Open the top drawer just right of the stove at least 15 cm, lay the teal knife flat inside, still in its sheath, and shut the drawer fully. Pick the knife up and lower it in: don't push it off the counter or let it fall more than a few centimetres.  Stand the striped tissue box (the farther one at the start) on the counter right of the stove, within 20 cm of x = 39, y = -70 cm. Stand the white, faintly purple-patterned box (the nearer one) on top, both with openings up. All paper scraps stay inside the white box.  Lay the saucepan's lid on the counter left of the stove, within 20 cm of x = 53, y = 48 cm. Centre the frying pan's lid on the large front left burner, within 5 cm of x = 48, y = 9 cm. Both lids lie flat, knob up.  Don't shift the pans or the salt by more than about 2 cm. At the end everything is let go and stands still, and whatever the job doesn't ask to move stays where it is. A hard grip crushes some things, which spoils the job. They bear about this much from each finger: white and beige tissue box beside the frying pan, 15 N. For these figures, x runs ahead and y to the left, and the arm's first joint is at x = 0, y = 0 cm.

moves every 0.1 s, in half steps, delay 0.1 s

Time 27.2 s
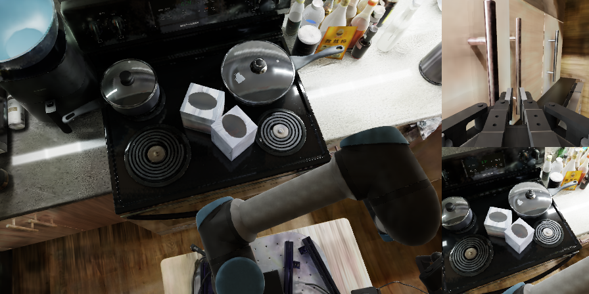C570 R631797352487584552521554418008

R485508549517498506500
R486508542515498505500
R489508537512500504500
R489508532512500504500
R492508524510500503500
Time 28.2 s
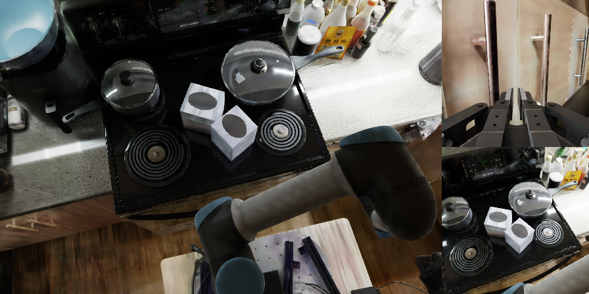C570 R628798361484577562519564426008

R497506503
R495506504
R499494496
R501484487
R503454471496498500500
R507428458490500497500
R503386458467500492500
R498354462447500485500
R490322470425500480500
R482298477411498475500
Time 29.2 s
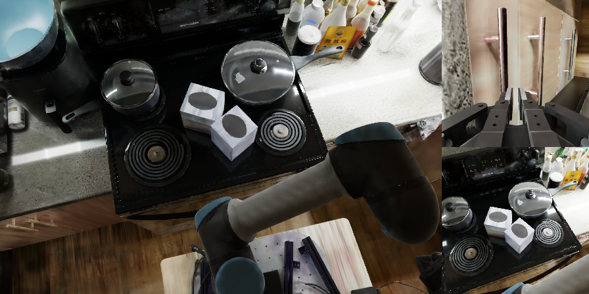C570 R629786356486584553521555419008

R462284485409498476532
R446276493412498474532
R410282507431496478532
R383290518448494482532
R351308531467494487519
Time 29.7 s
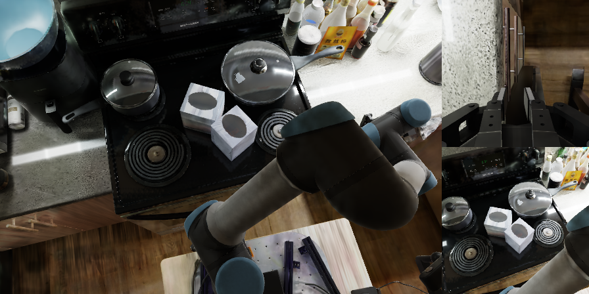C570 R622756354496599511526512404029

R330324539482494492500
R314342546490498495500
R300358549
R289376549497506499500
R280390548500510500500
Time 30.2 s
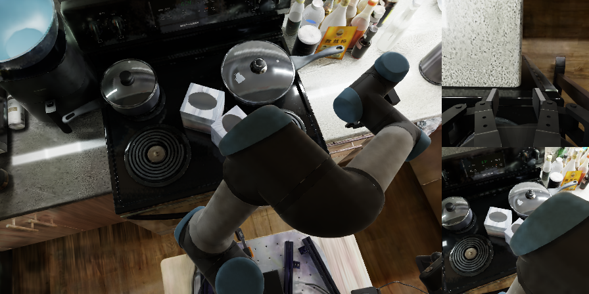C570 R597730360500600500528500404040

R271408547500516500500
R267422547500520500500
R261440547500526500500
R258454546500530500500
R255470545500536500500
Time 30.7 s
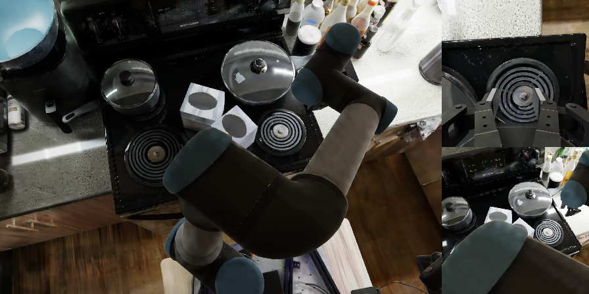C570 R563716368500600500519500402040

R253480544500540500500
R252488542500542500500
R250494543500542500500
R252496542500544500500
R253496544500544500500
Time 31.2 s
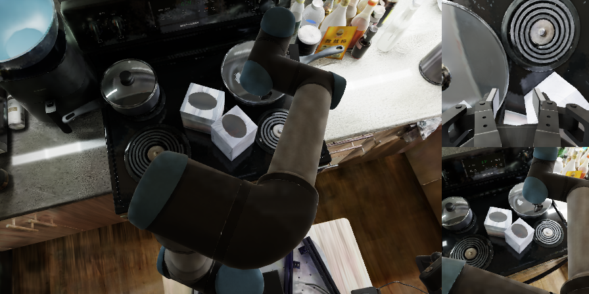C570 R526713375500600500499500400040

R271498541500540500500
R290498540500538500500
R332500532500530500500
R370502525500522500500
R416502516500514500500
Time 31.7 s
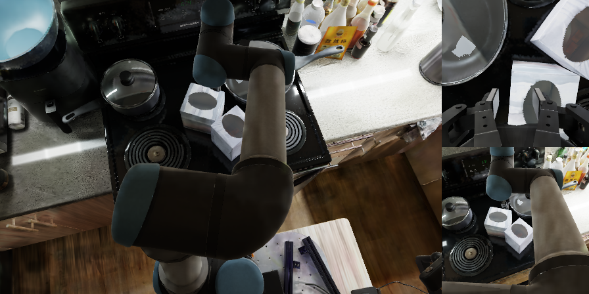C570 R493712381500600500479500402040

R451504511500508500500
R472504507
R487504505
R493504505
R497504503
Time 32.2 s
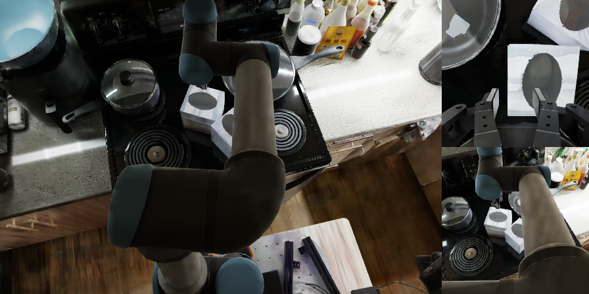C570 R485712382500600500474500403040

R497502503
hold
hold
hold
hold
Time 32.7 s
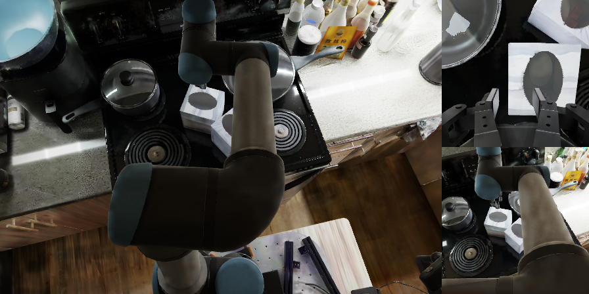C570 R484712382500600500474500403040

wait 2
R502512499
R502524499
R504548499500504500500
R503570497
R503578497
R503582497
R503580497
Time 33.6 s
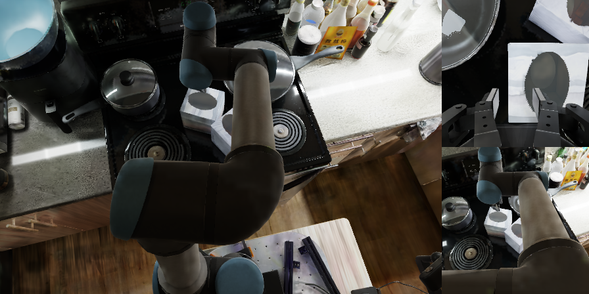C570 R484719383500600500473501404040

R503578497
R503570497
R503562497
R503546497
R503532497
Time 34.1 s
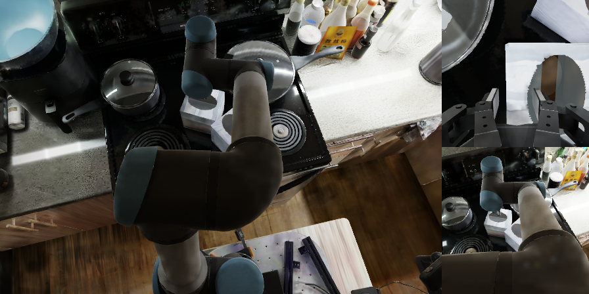C570 R484729383500600501473501404040

R503520497
R503512497
R503508497
R503502497
hold
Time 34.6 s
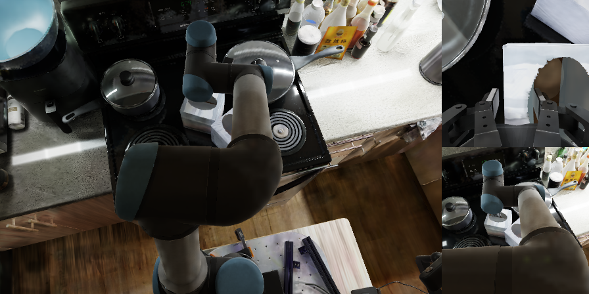C570 R485733382500600500472500404040

hold
hold
R501496502
R501496502
R501496502
R501496502
R499496503
R499496503
R499496503
R499496503
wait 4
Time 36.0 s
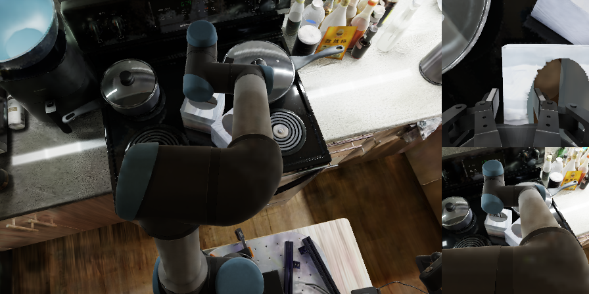C570 R485732382500600500472500404040

hold
hold
R499500498500502500483
R499500498500502500483
R499500498500502500483
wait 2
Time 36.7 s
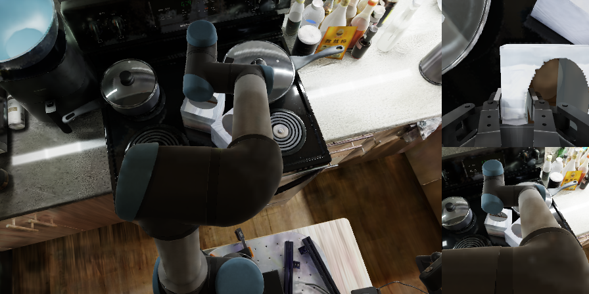C570 R485732382500600500472500404025

hold
R499492498
R499482498
R499460498
R500442500
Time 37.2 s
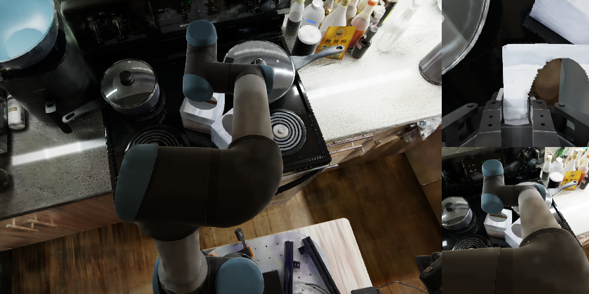C570 R485731382500600500471500404023

R501420502
R501404502
R501380504
R501360504
R501352504
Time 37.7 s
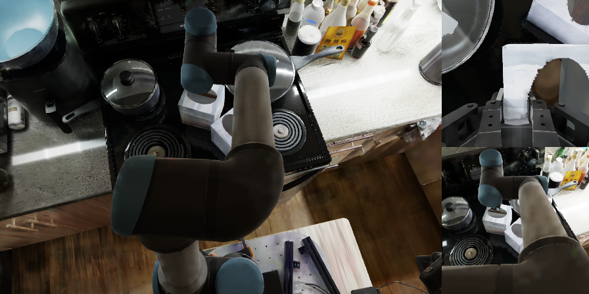C570 R485720382500600500471500404023

R501350502
R501374502
R501400502
R501432502
R501458502
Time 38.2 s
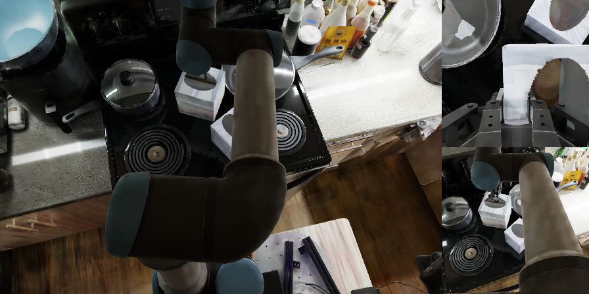C570 R485700382500600500471500404023

R501476502
R501488502
R501492502
R501496502
hold
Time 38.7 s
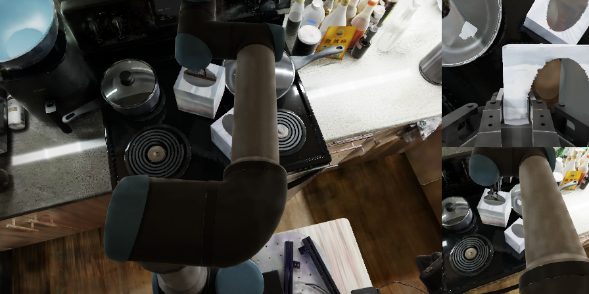C570 R485696382500600500471500404023

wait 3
R514502503500498500500
R526502505500496500500
R562500510500492500500
R594502515500488500500
R637502519500482500500
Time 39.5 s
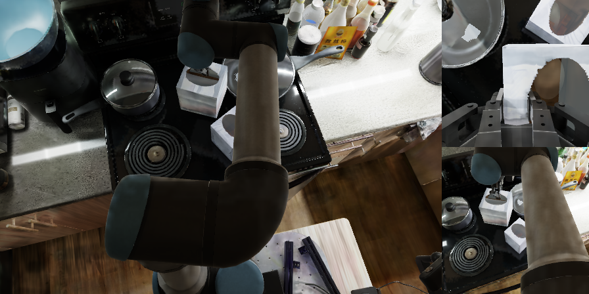C570 R488696382500600500473500404023

R671502525500478500500
R693502527500476500500
R709504529498474501500
R716506529498474501500
R718506530498474501500
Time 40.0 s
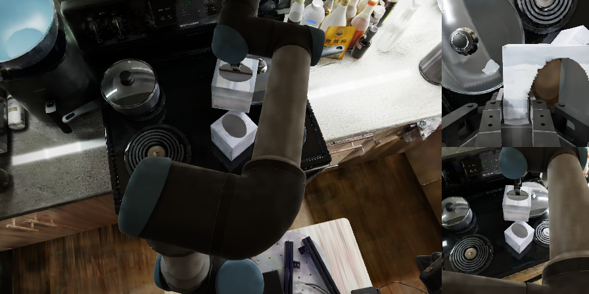C570 R512695386500600501484501401023

R720508529498472501500
R720508529498472501500
R722508528498472501500
R722510528498472501500
R722510528498472501500
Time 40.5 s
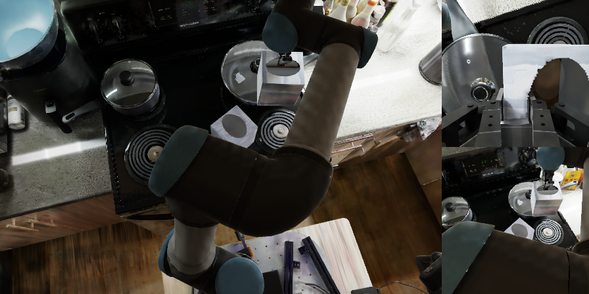C570 R545695391501600501499501400023

R722510528498474501500
R722516528498474501500
R719524527498474501500
R710548527498474501500
R699572525498476501500
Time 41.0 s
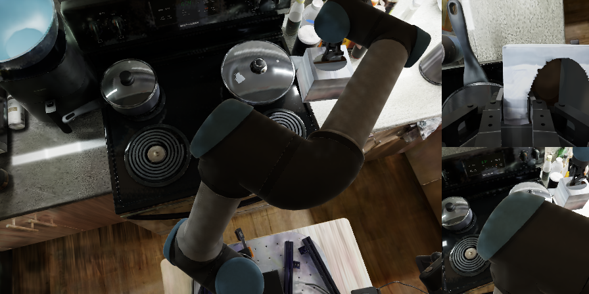C570 R578695396501600501514501401023

R669602519498480501500
R641626515498482501500
R605648510498488501500
R576662508498490501500
R549670504
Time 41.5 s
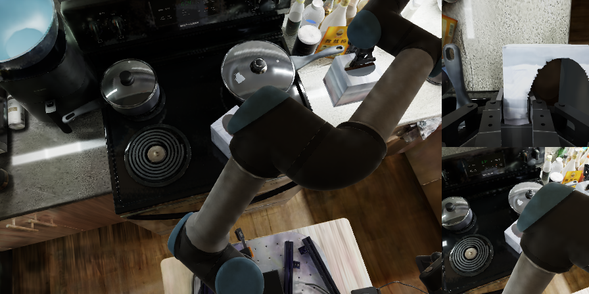C570 R601709399501600501524500403023

R530678501
R516662498
R509644494
R504618494
R502600493
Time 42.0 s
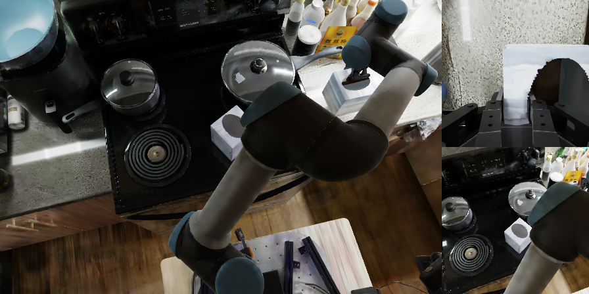C570 R606731400501600501526500404023

R502582493
R502572493
R502554493
R502542493
R500530494
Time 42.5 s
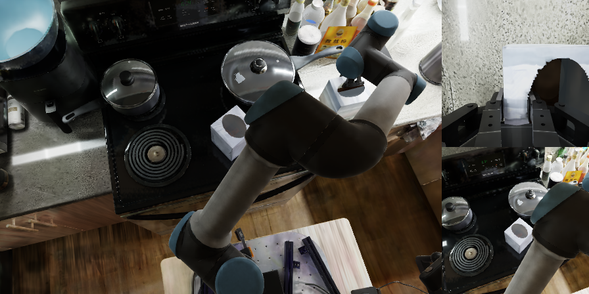C570 R606741400501600501526500404023

R500524494
R500520494
R500518494
R500516494
R500512496
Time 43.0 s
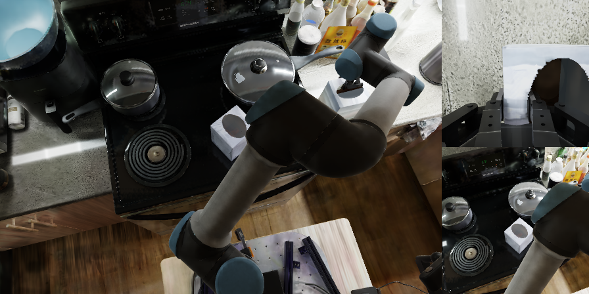C570 R606743400501600500526500404023

R500508496
hold
hold
hold
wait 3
R501496502500500500517
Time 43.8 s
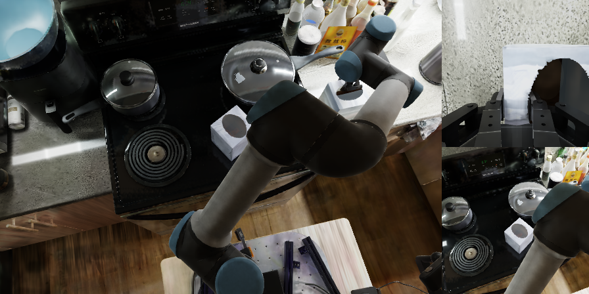C570 R606745399500600500526500403023

R501496502500500500517
R501496502500500500517
R501498502500500500517
R501484502
R501470502
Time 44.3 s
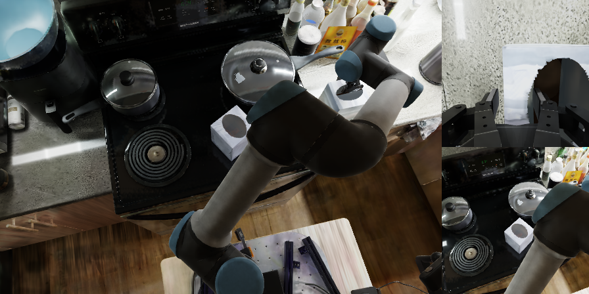C570 R606745399500600500526500403040

R501442502
R501416502
R493382498502504499500
R485358495502506499500
R454360482502516499500
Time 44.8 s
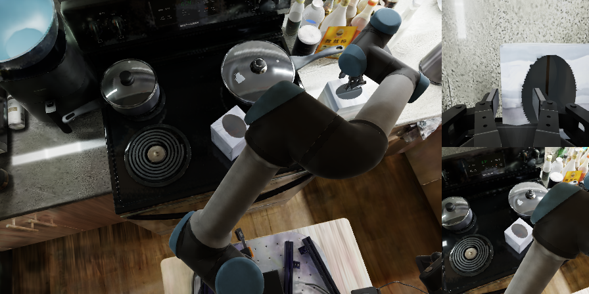C570 R606737399500600499526499403040

R423370468502526499500
R375398446502542499500
R335426425502554499500
R304448412502566499500
R285462402502572499500
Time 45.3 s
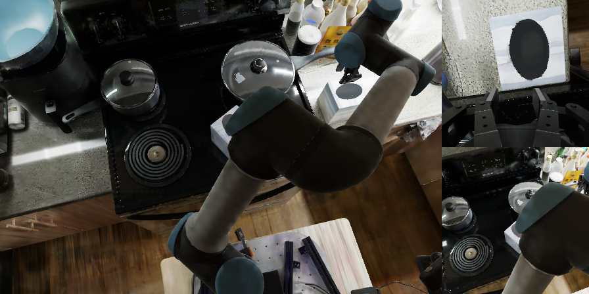C570 R593720393500600499509499400040

R275470398502574499500
R271474395502576499500
R269476394502576499500
R268478392502576499500
R271478393502576499500
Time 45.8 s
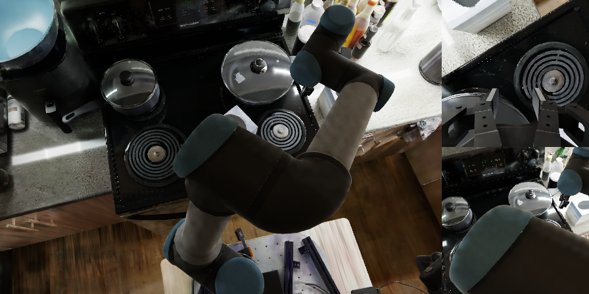C570 R561716378500600499470499404040

R271480393502576499500
R289480401502570499500
R307482409502564499500
R347486427502550499500
R383488443502538499500
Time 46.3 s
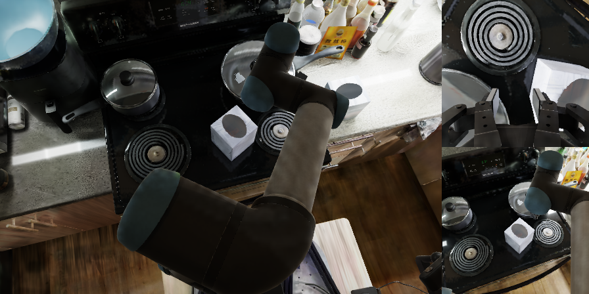C570 R528713363500600499437499422040

R423492464502524499500
R453494478502514499500
R473496487500508500500
R484496493
R491498495
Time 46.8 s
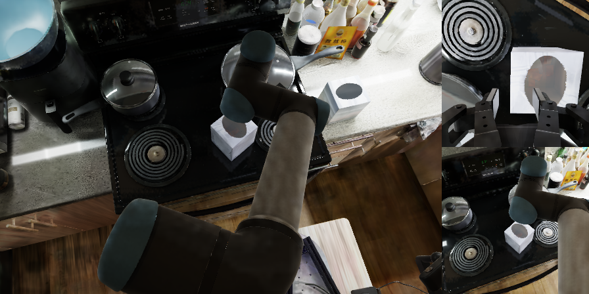C570 R517712357500600500427500432040

R494498496
R495498498
R497498499
hold
hold
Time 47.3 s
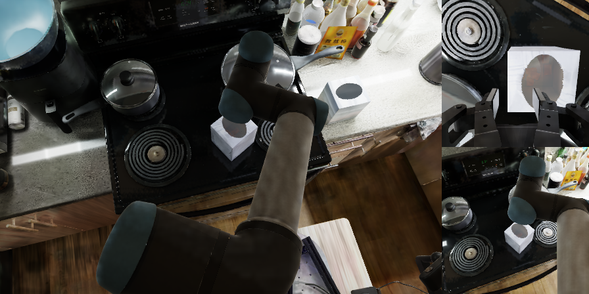C570 R516712357500600500426500432040

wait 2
R500512500
R501526502
R501550502
R501570504
R501580504
R501582504500502500500
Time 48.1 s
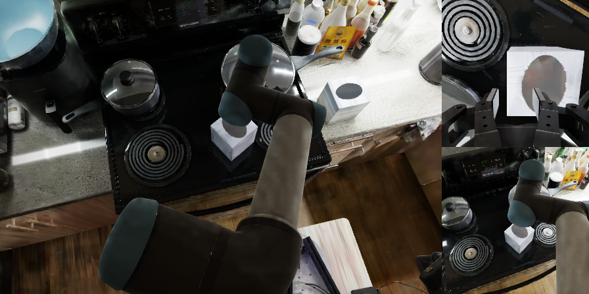C570 R516716357500600500427500432040

R501580502
R501578502
R501570502
R501564502
R500546500
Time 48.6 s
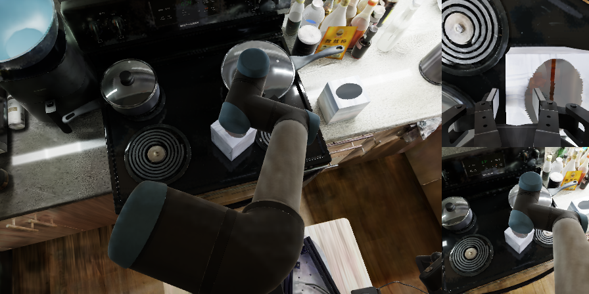C570 R516728357500600500426500433040

R500532500
R500520500
R500512500
R501508502
R501506502
